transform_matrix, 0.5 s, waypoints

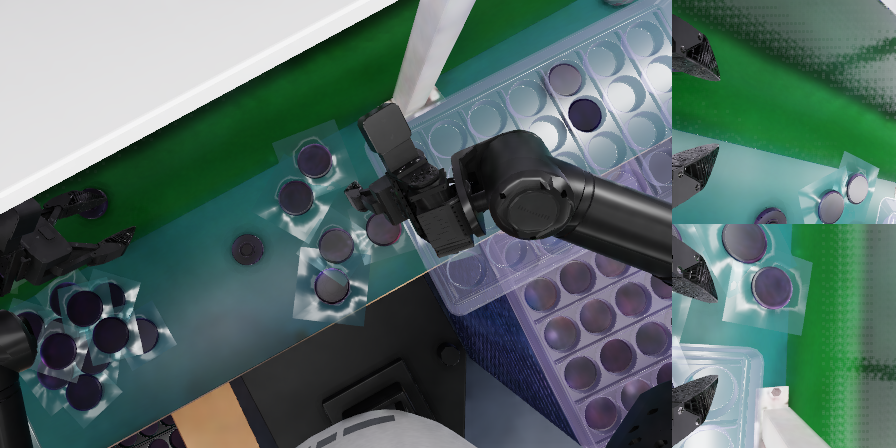R 337 -230 71, 42 1 -91, 5 -100 2, 73. L 476 175 79, 17 -54 -82, -96 -30 -1, 63. Camera 247 -111 794, 6 -3 -100, -48 -88 -1
right matrix: 0.906 0.049 0.420 0.337 0.051 -0.999 0.007 -0.230 0.420 0.015 -0.907 0.071; gripper: 0.073
left matrix: 0.241 -0.955 0.172 0.476 -0.788 -0.297 -0.539 0.175 0.566 -0.006 -0.824 0.079; gripper: 0.063

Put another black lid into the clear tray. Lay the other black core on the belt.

right matrix: 0.892 -0.170 0.418 0.412 -0.153 -0.985 -0.075 -0.154 0.425 0.003 -0.905 0.044; gripper: 0.074
left matrix: 0.262 -0.946 0.189 0.369 -0.776 -0.323 -0.542 0.070 0.574 -0.004 -0.819 0.071; gripper: 0.064
